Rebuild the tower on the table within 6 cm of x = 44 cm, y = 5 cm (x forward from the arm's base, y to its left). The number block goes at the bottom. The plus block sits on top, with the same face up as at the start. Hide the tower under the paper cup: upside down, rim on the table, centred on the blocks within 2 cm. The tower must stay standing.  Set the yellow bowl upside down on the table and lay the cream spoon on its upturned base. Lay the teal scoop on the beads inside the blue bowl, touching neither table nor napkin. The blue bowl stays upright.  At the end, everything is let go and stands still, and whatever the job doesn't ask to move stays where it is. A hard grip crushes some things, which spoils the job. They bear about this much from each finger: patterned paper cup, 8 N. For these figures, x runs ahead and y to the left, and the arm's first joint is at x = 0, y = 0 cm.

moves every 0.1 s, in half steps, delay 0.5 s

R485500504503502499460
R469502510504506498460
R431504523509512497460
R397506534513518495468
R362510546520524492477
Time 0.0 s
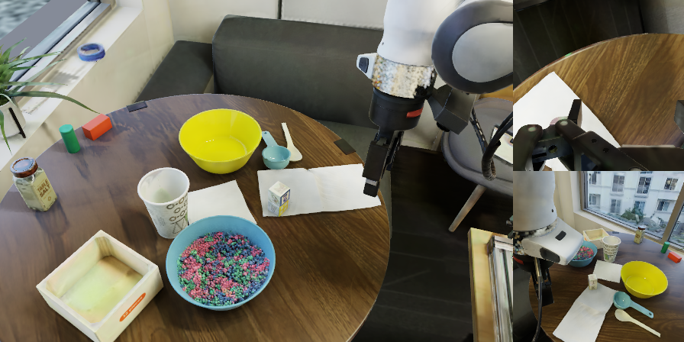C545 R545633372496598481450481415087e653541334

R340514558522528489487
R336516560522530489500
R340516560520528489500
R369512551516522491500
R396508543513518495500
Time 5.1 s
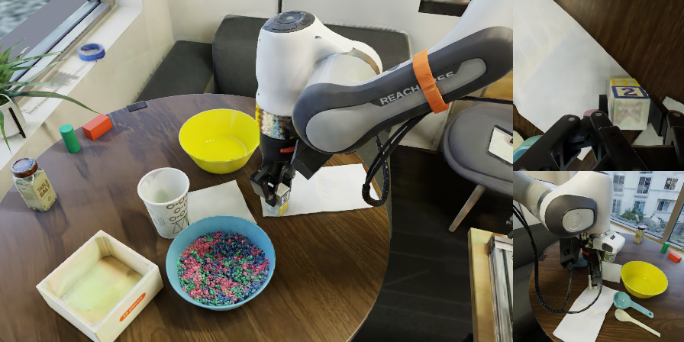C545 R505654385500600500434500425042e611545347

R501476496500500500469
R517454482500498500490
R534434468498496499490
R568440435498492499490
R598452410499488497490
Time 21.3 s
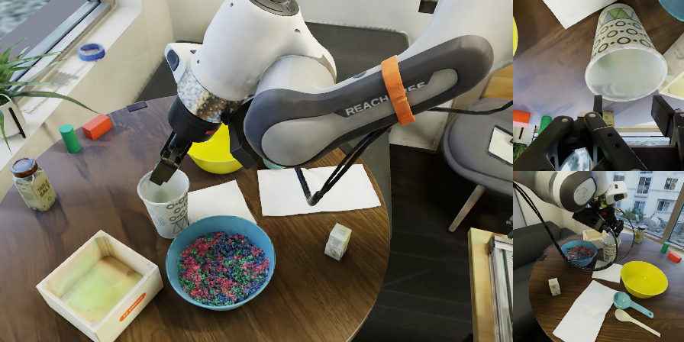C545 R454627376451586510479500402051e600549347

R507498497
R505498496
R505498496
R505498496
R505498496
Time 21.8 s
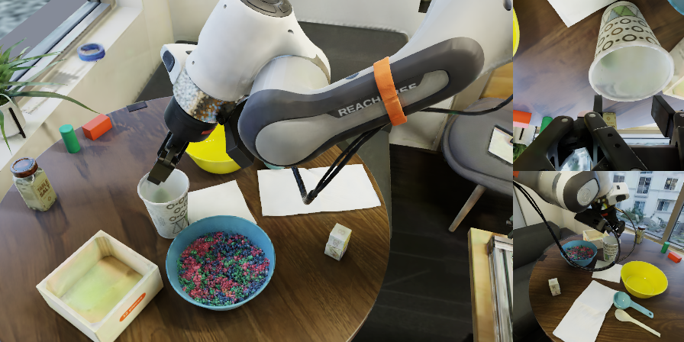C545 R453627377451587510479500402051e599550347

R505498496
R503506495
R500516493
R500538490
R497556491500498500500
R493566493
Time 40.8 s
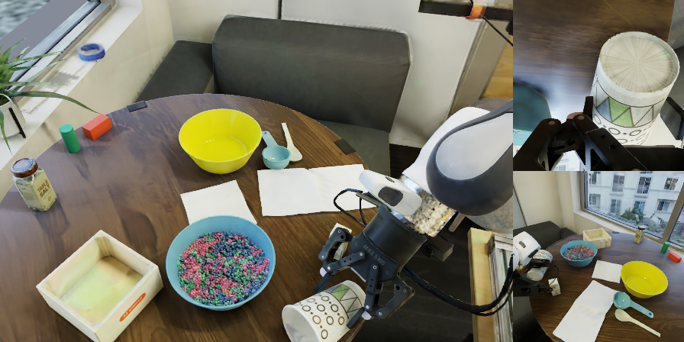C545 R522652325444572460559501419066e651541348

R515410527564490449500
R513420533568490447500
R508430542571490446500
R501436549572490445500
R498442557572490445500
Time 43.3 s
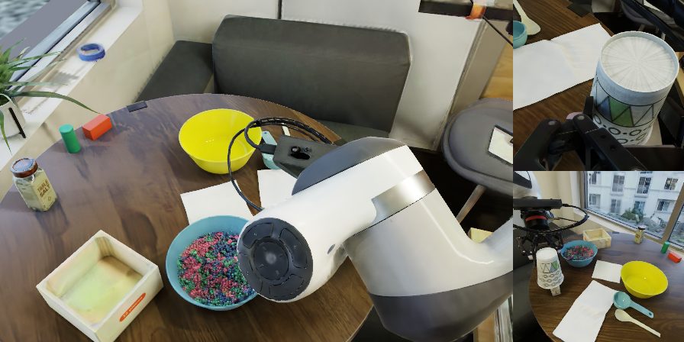C545 R529630356536564568591493458066e612544334

R503508502
R503508502
R502506501
R500506500
R498504499
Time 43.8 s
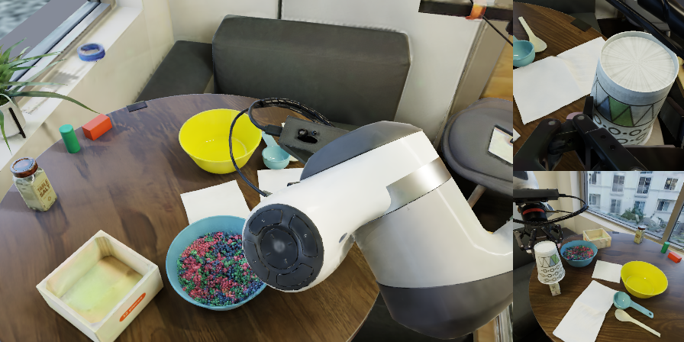C545 R529625357535563570590498457066e615543334

R497502498
R496502499
R496502499
R496502499
R496510499
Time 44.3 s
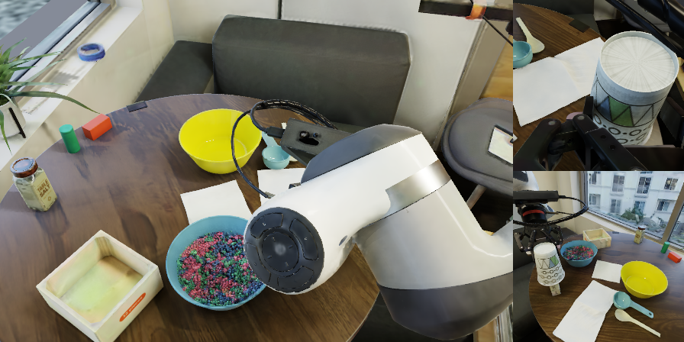C545 R530626358535562570590498456066e615543334

R496518499
R497540498
R497558498
R497578501
R497588501
R496588502
R496582502
R496566502
R496552502
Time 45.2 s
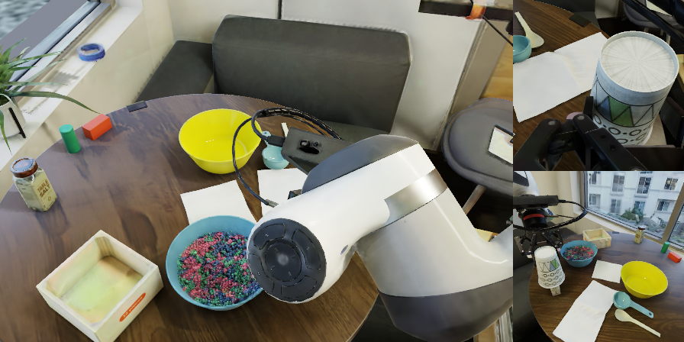C545 R530632357535563570590498457066e613543334

R495536504
R495524504
R495516504
R495510504
R495508504
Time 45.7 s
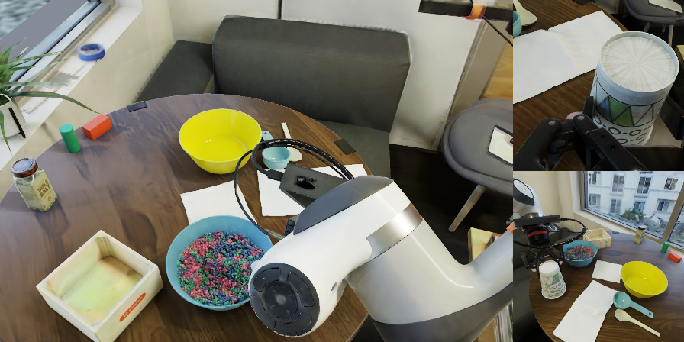C545 R530645357535562570590498457066e608545335

R495508504
R496508502
R496506502
R497504501
hold
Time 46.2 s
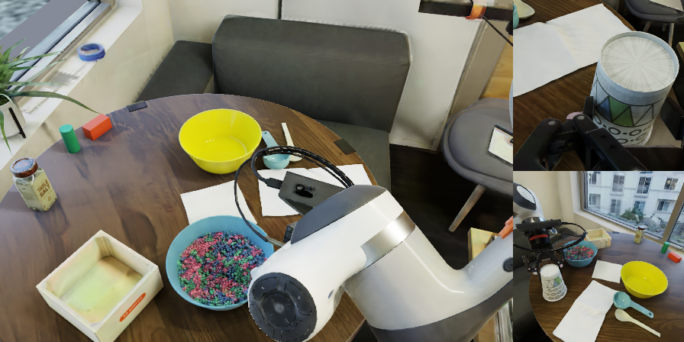C545 R530647357535562570590498457066e606546336

hold
hold
hold
hold
hold
hold
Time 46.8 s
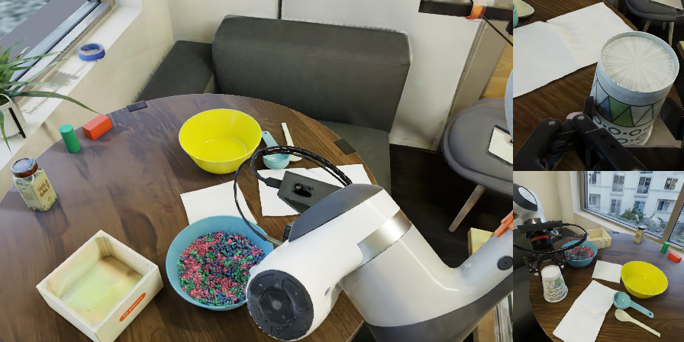C545 R530648358535562570590498457066e606546336

hold
R498500499500500500518
R500500500500500500518
R496492495500500500516
R493484488500500500507
R489460478
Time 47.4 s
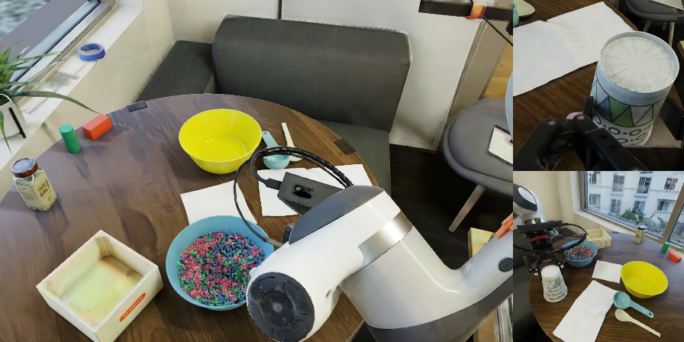C545 R530648357535562570590498457066e606546336

R487440467
R486410474497510501500
R485392483496518502500
R487394513490534510500
R487402540486548517500
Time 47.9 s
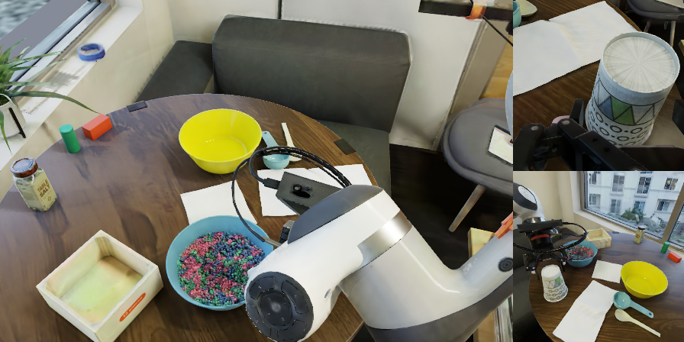C545 R528647356533563570590499457085e606546335

R488432567482564526500
R488460584479576531500
R489486587478582536500
R485504582478584536500
R478516575478584539500
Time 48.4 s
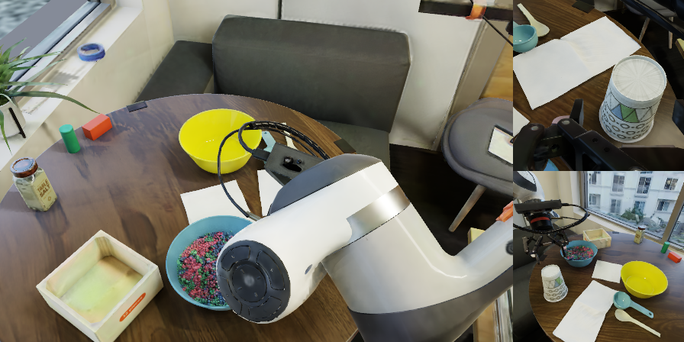C545 R522631356536566566585506447085e606546336

R473522568480584540500
R471524567479582541500
R470522565481582542500
R470518565481582542500
R472516563481582542500
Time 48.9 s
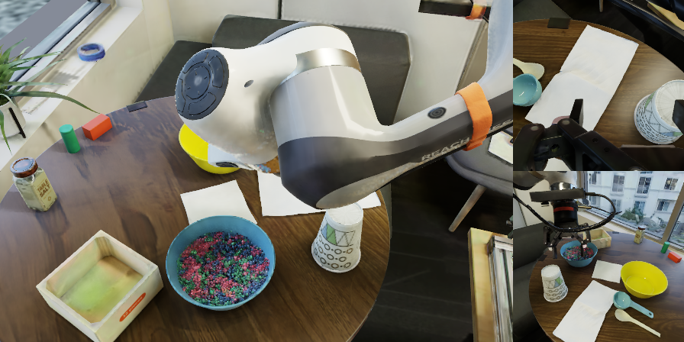C545 R519626375545581538547514413085e605547343

R472514563481582542500
R473514564481582542500
R475514565481582542500
R478518567481582542500
R480518569481582542500
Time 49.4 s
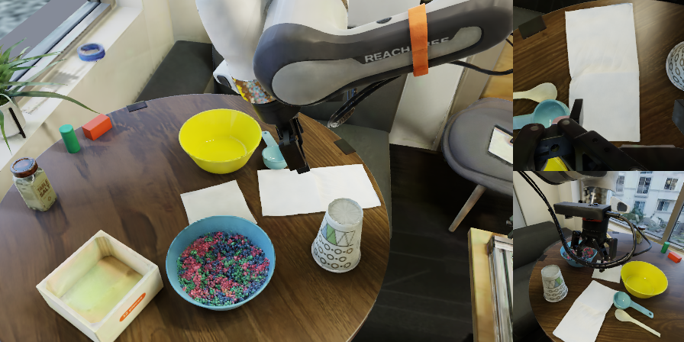C545 R514630391532594508493511401085e605547350

R483518571481582542500
R484516574481584542500
R483514578481584542500
R485512575482578541500
R486510573482572536500
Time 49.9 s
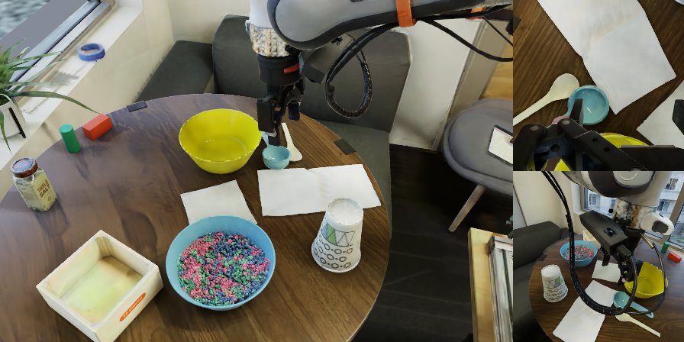C545 R507633408504599488444492418085e608548356

R492508555485556529500
R494506537488542521500
R497506515493526514500
R497504501494514508500
R500502490495506507500
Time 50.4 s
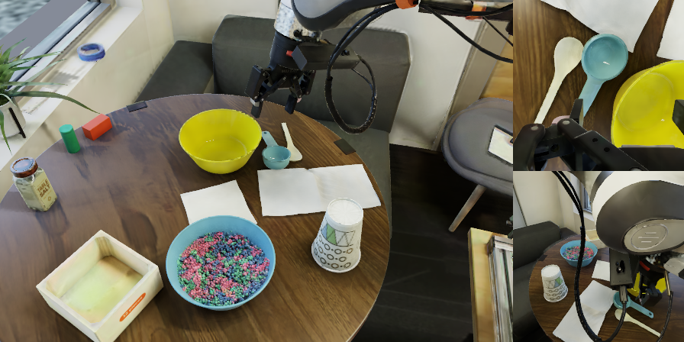C545 R502637427470594486416467457085e610548359

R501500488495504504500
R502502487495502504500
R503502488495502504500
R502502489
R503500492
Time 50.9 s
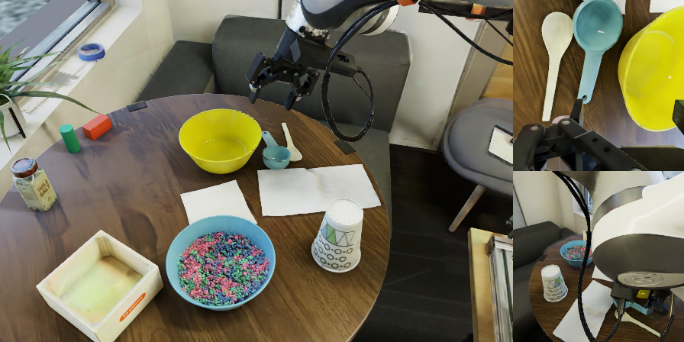C545 R501637433461591489413459472085e611548360

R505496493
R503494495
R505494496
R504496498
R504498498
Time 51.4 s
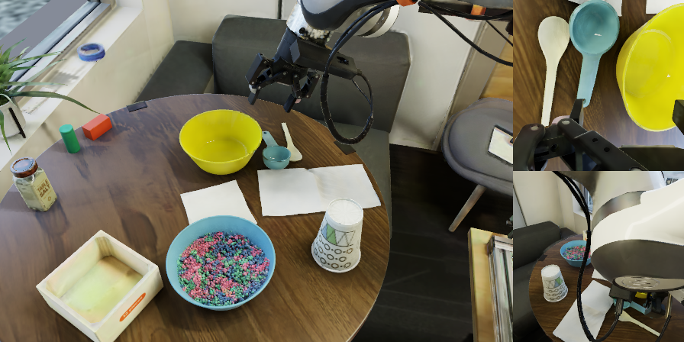C545 R501638432459590487413457475085e611548360

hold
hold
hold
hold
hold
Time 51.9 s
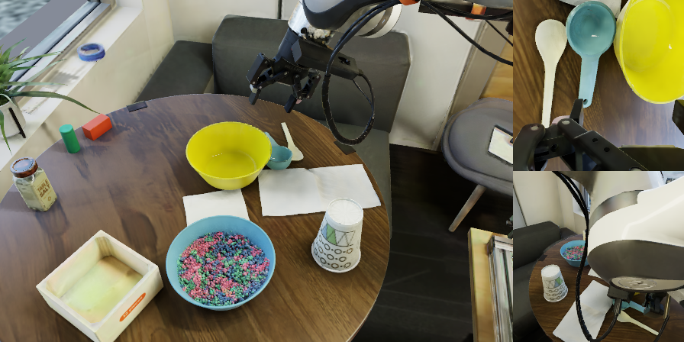C545 R501638431459590487413457475085e612547360

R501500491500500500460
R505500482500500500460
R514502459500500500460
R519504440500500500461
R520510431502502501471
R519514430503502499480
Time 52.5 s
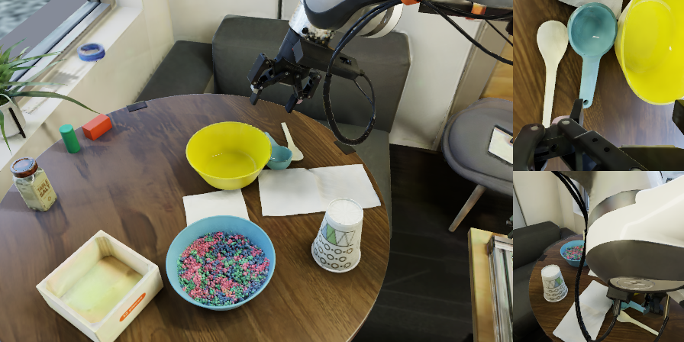C545 R501638431459590487414457474082e613547359

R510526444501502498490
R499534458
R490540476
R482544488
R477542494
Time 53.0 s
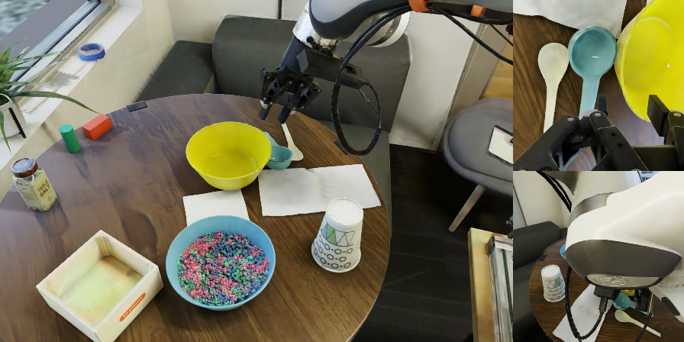C545 R503639423459590487414457473034e615545356

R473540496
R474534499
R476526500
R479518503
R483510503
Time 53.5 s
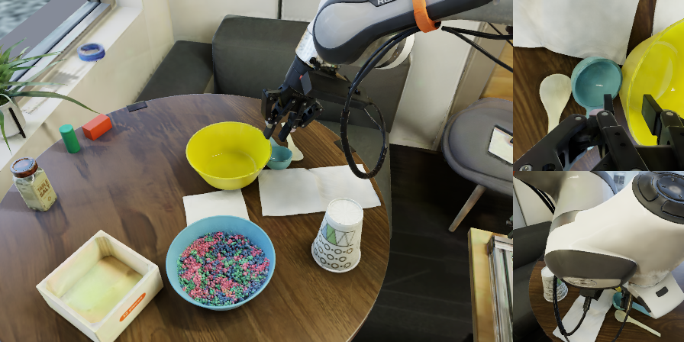C545 R504646417459590487414457473033e616544354

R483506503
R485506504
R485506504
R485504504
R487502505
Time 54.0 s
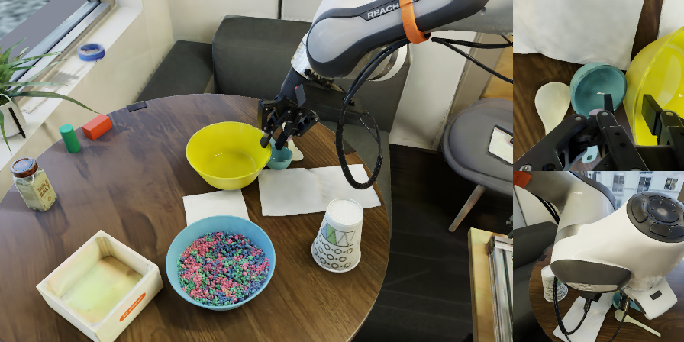C545 R502650416459590488413457474033e614545355

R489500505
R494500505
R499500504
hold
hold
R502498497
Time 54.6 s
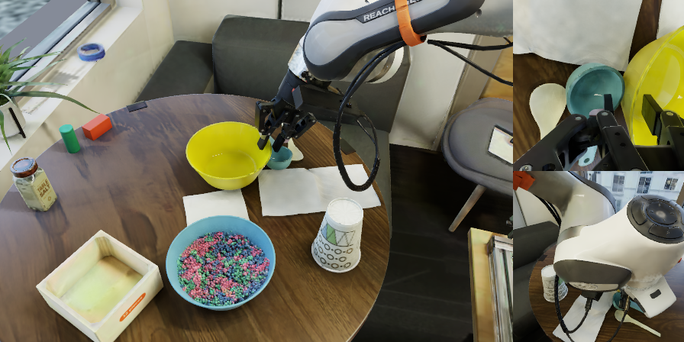C545 R500650416459590488414457473033e613546356

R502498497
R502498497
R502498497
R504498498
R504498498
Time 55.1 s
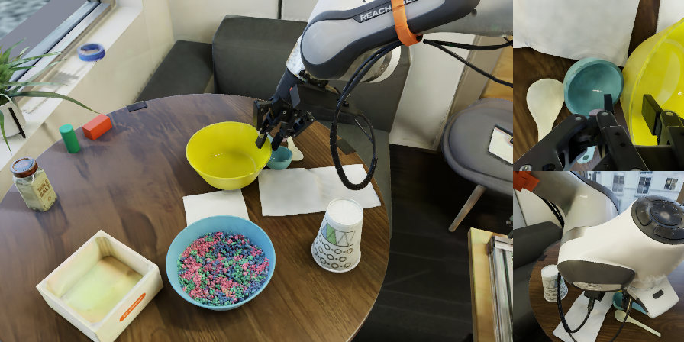C545 R500651417459590488413457474033e612546356

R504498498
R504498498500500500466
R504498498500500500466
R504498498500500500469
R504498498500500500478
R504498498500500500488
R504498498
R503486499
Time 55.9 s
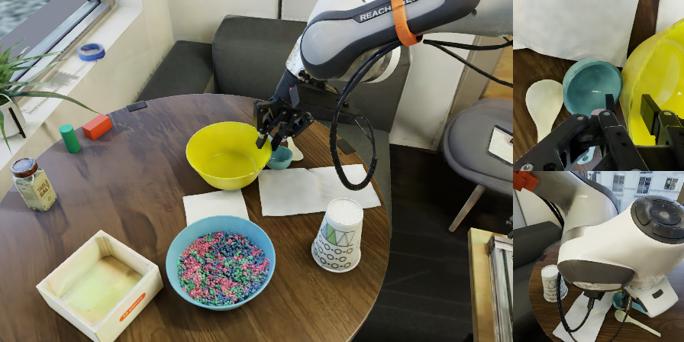C545 R500651417459590488413457474021e612546356

R503476499503498499500
R497450505511494495497
R490428510521490490497
R480410523541482482497
R470400533556476475497
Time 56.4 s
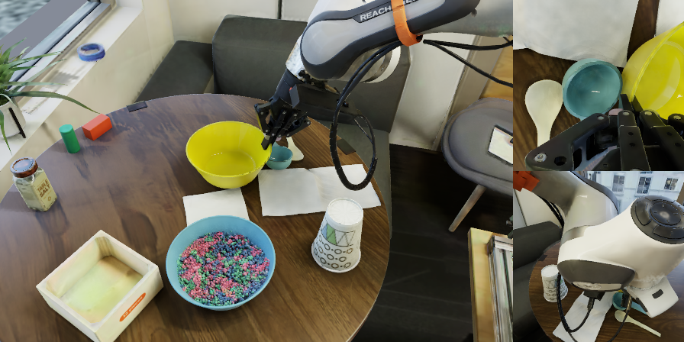C545 R500650417459590488413457474003e612546356

R460404541569470470497
R454412546574468466497
R452426552580468465497
R449436557580466465497
R442448560580466465497
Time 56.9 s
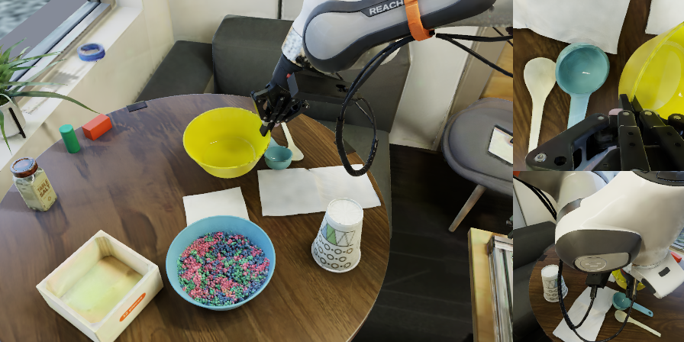C545 R498638419465594500413468461003e614545353

R437456564581466463497
R433462563581466463497
R431466562583464464497
R429470558583464464497
R430472556583464464497
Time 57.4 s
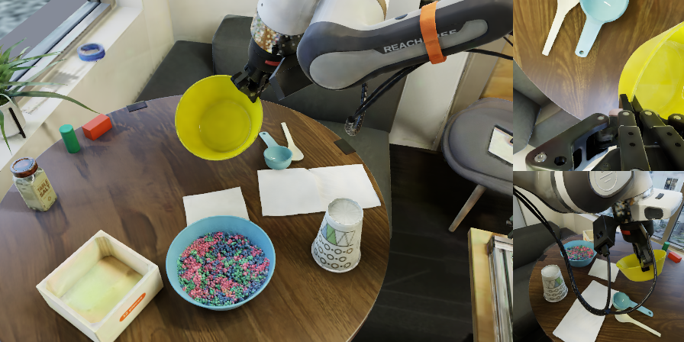C545 R492622426481589542422512438003e612545351

R431480552581464463497
R429486551581464463497
R427500547581464463497
R426512544584462463497
R426530541584462463497
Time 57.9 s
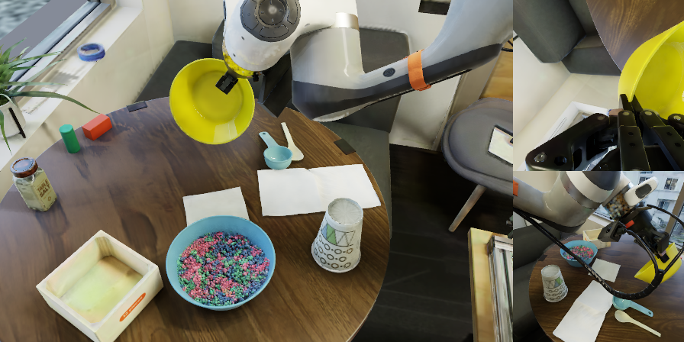C545 R484614436485560579445561443003e604548351

R425546539581462463497
R433562531574466466497
R437570525565468469497
R448566513549476478497
R455562506536482483497
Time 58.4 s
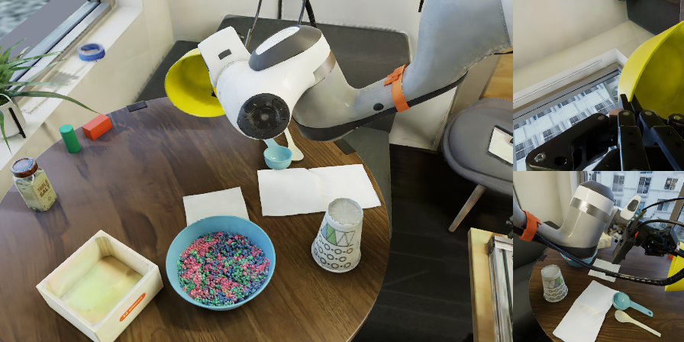C545 R475612446474517595472593476003e595553352

R463546497521488490497
R467534492512490493497
R472522491506492495497
R476516493505494496497
R480516494503494495497
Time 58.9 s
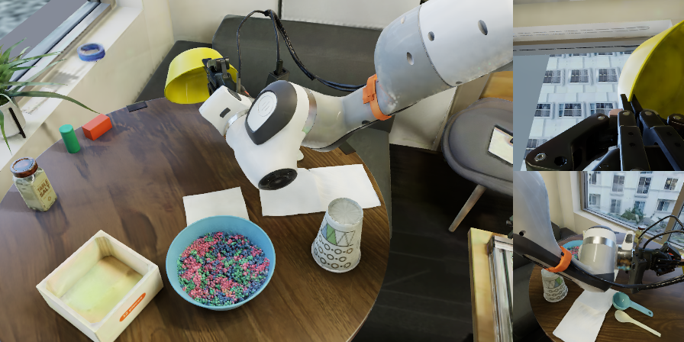C545 R468622452460487591490599510003e585561354

R480518494503494495497
R480520494503494495497
R483520496502496497497
R487514498
R493508500
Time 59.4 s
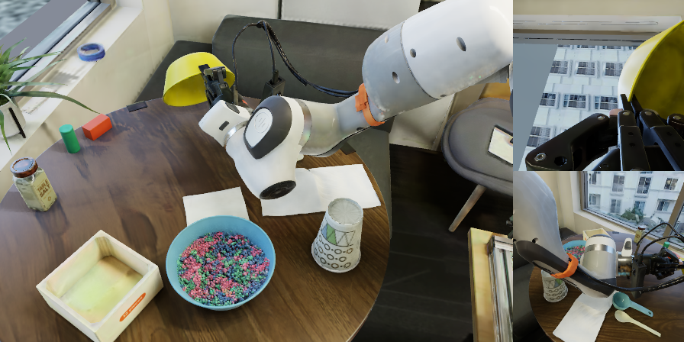C545 R466623452458484589491599514003e582565354

R497502501
hold
hold
hold
hold
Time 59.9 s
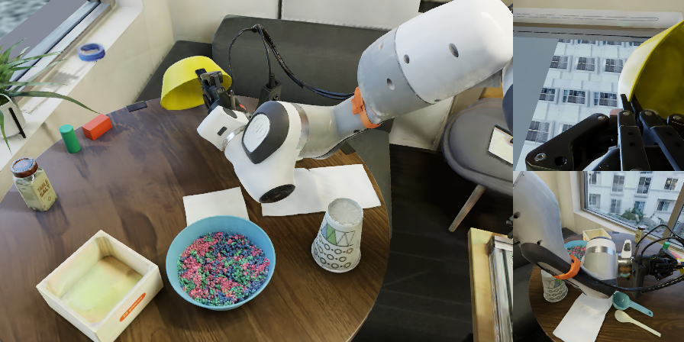C545 R464626451456484588493599515003e580566354

hold
R508490488495500497540
R514480476491500496540
R519490465482500490540
R528506459473500486540
R534528460463502480540
R538544463456502475540
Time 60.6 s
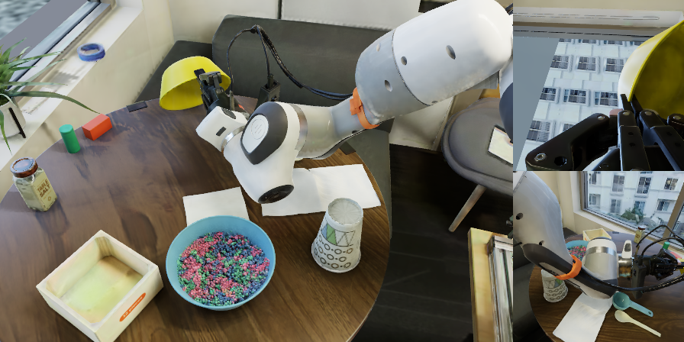C545 R464626452456483588493599515005e581566354

R534560468453502473540
R531568473453502473537
R527576478456502472528
R524578480458502473520
R520574482461500476511
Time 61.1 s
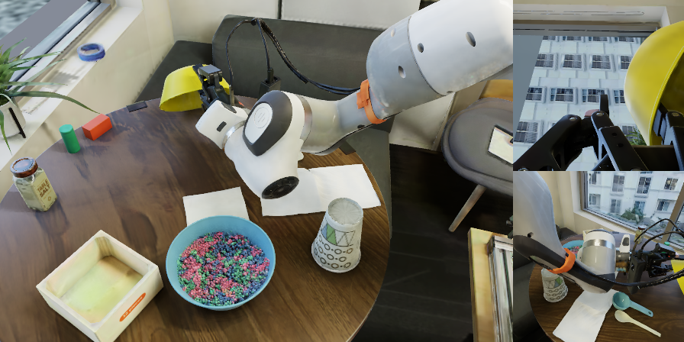C545 R464627447454498589498600501050e584562353

R513564485463500480500
R506552487468500483500
R501544491471498485500
R496534492477498487500
R493530495481498489500
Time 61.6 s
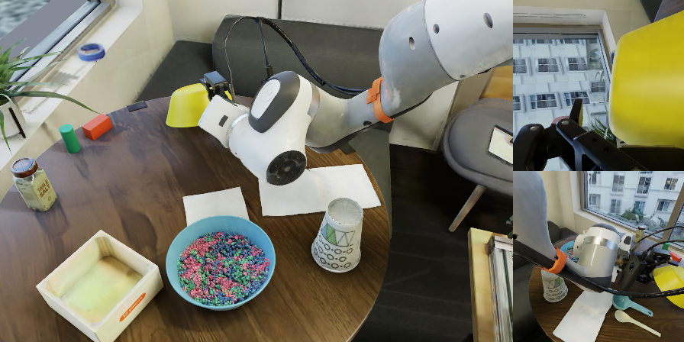C545 R468641444457527586512596476087e587560355

R496522485487498491500
R500516476490498493500
R508508460493498495500
R520504446493498495500
R535488432493500495500
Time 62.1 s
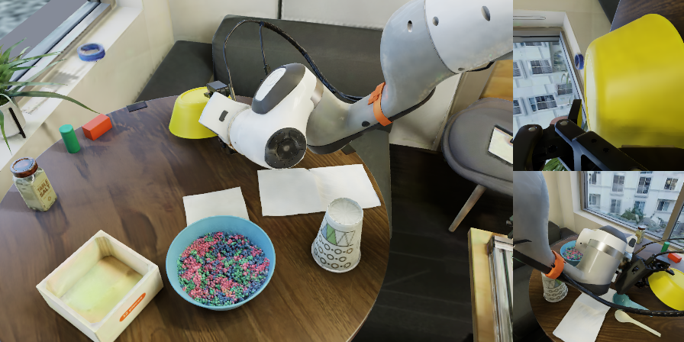C545 R470648443460543581518590462087e588560357

R547470421495500497500
R546466437
R540474455
R535486473497504498500
R530496484498506496500
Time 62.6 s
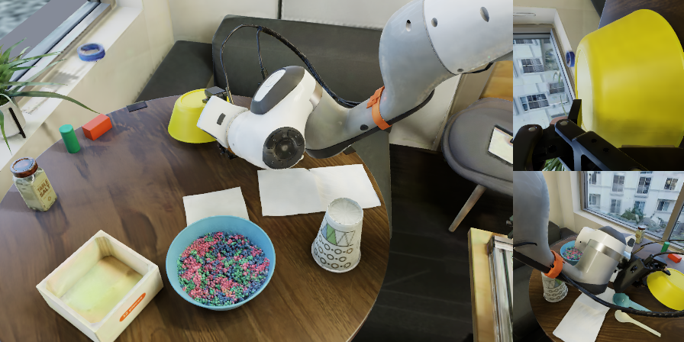C545 R469650438459545579521589460087e588559356

R525500488498506496500
R521500487498504496500
R516498487
R513496492
R508496498
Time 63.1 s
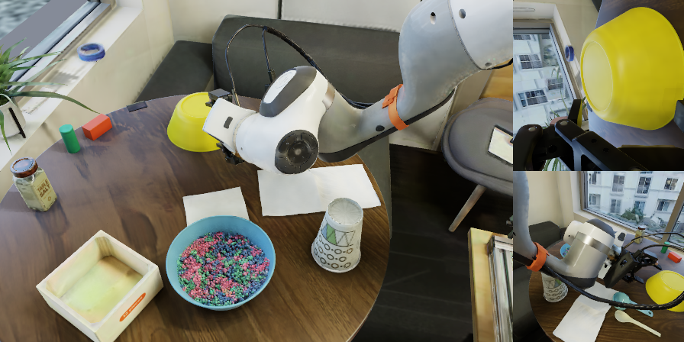C545 R472646432458545579521589460087e593555354

R504496501
hold
R498502503
R496502502
R496502502
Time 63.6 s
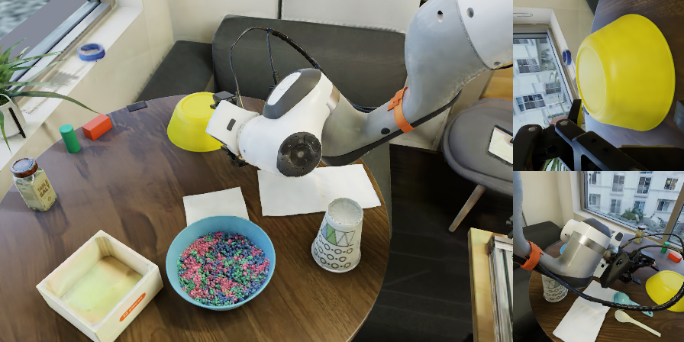C545 R475646430460547579521588458087e594554353

R496502502
R496502502
R494502501
R494502501
R494502501
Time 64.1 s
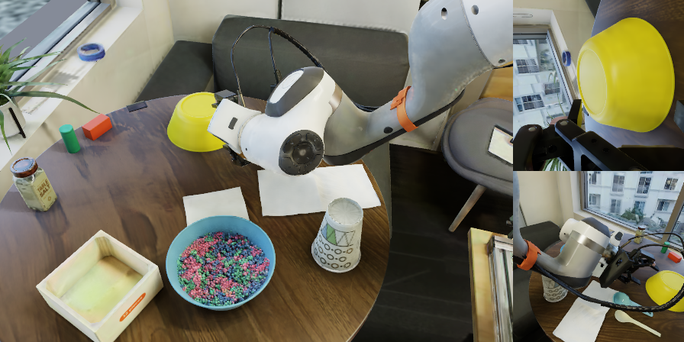C545 R475645430460547579522588458087e595553353

R494502501
R496502502
R497488501499502502500
R501474498496504502500
R509450497489516505500
R519428494484524509500
R534420492474540514500
R544424492466552518500
R551450493459562521500
R551474496456566521500
R549498499455568523500
R545510502453570523500
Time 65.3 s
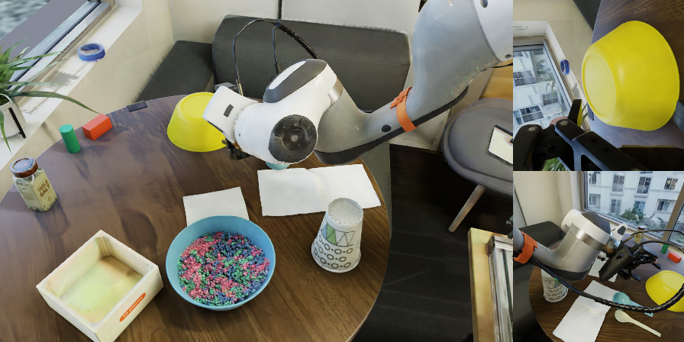C545 R477639430468552579513585449087e597552352

R541514504454572524500
R535516505454574524500
R530518506456576526500
R527522506456578526500
R526522508454578524500
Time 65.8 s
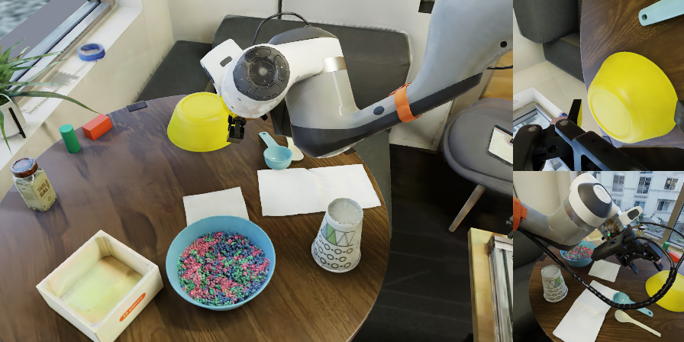C545 R487634429492572569477566428087e601550351

R527522506454578524500
R529520508454578524500
R530520509455580523500
R530518509458574519500
R529516508460570519500
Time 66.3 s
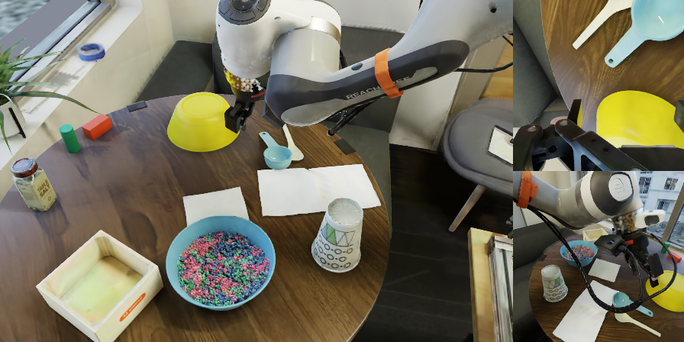C545 R495638428506590542436536432087e600551354

R523512506471556514500
R518510505479544510500
R511506502488530504500
R507506500493520500500
R504504501498512499500
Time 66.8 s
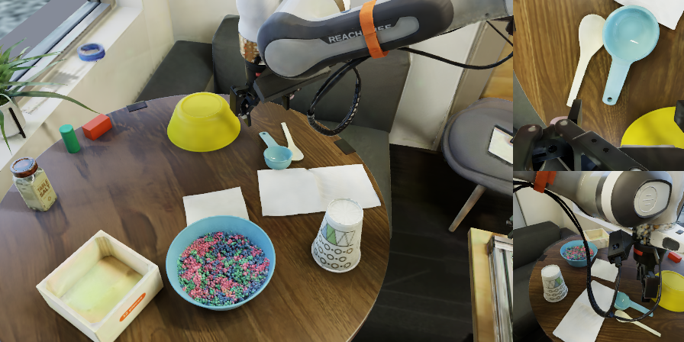C545 R502642429503599510408507462087e600552359

R505504503499510497500
R505502503499510497500
R505502503499508497500
R504502505501506498500
R502500504
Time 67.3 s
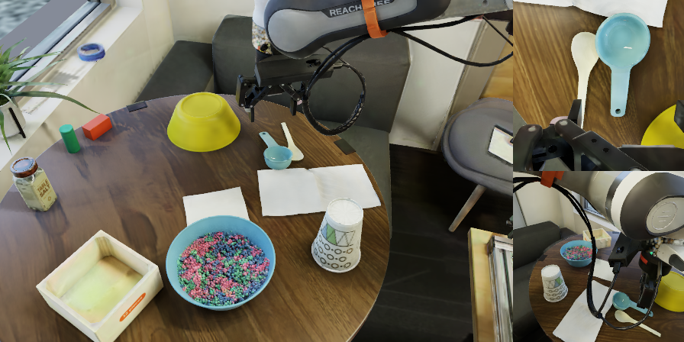C545 R504643429499600500403499476087e601552361

hold
hold
hold
hold
hold
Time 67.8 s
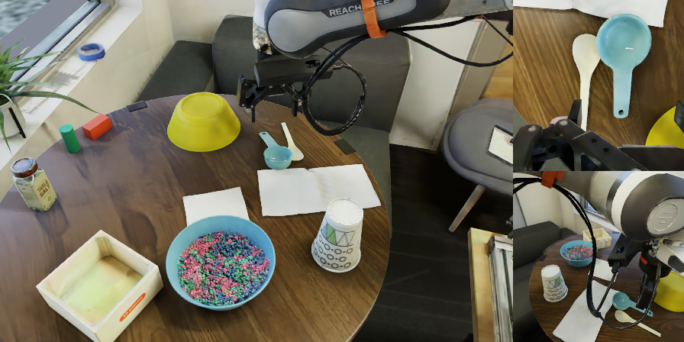C545 R504643429500600500402500479087e601552361

hold
hold
R497508501500498500460
R497518498500494500460
R495538497500490500460
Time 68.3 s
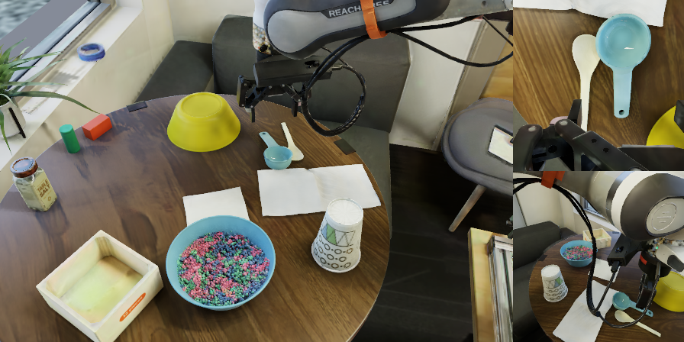C545 R504643429500600500402500480087e601552361

R495554494500488500460
R493570495502486501470
R495578497502488504479
R497572498502490504489
R498560499502492504500
R500540500502494504500
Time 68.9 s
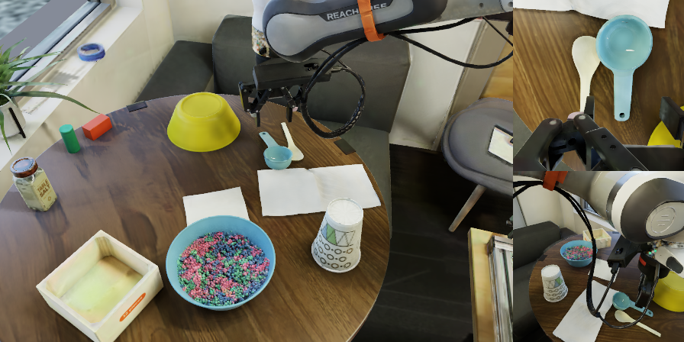C545 R504646428501600499402501478056e600553362

R498526499502494504500
R499514497501494506500
R499508497501494506500
R499506497501494506500
R499504497501494506500
